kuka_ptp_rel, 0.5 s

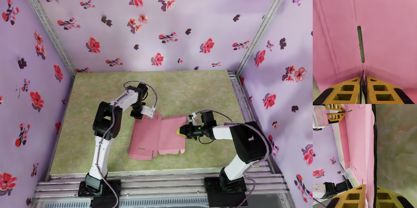R joints 13 96 32 9 -55 41, 267 -99 57, 13 88 -46, -7 -46 -89, 2. L joints -23 130 101 -60 4 81, 398 120 15, -2 -7 -100, -97 25 0, 5. Camera -150 43 986, 55 -2 -84, -3 -100 1

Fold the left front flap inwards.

R: GRIP(0.0)
L: PTP_REL {A1 0.00, A2 -0.20, A3 -0.20, A4 -0.06, A5 0.02, A6 3.01}
L: GRIP(4.3)
